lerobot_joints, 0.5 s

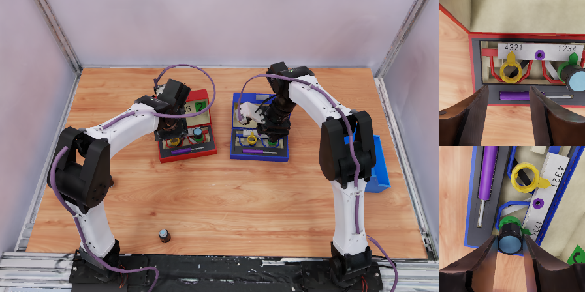R joints 19 125 106 -68 -21 -81, 401 -141 72, -5 34 -94, 98 19 2, 29. L joints -25 105 76 -36 -19 -32, 389 167 80, 50 11 -86, 21 -98 -1, 45. Camera -184 -10 942, 53 3 -85, 3 -100 -2
{"right_j1.pos": 18.8, "right_j2.pos": 124.9, "right_j3.pos": 106.2, "right_j4.pos": -67.7, "right_j5.pos": -20.6, "right_j6.pos": -80.9, "right_grip.pos": 32, "left_j1.pos": -25.3, "left_j2.pos": 105.3, "left_j3.pos": 76.4, "left_j4.pos": -35.7, "left_j5.pos": -18.8, "left_j6.pos": -32.4, "left_grip.pos": 49}

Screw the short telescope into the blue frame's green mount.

{"right_j1.pos": 19.3, "right_j2.pos": 120.9, "right_j3.pos": 97.8, "right_j4.pos": -52.9, "right_j5.pos": -15.1, "right_j6.pos": -51.5, "right_grip.pos": 13, "left_j1.pos": -25.3, "left_j2.pos": 105.3, "left_j3.pos": 76.4, "left_j4.pos": -35.7, "left_j5.pos": -18.8, "left_j6.pos": -32.4, "left_grip.pos": 49}
